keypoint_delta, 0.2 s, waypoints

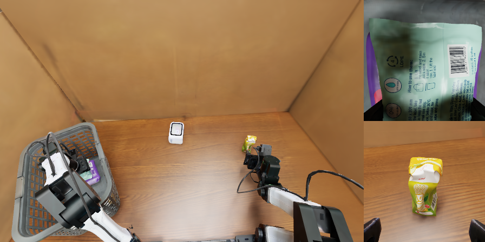R 362 718 420, 15 39 91, 99 -1 -16, 80. L -519 744 341, -17 96 24, 83 1 55, 63. Camera 851, -2 74 67, 100 2 0

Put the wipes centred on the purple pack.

R500500500496500501504500499 L500507498501499500507501507
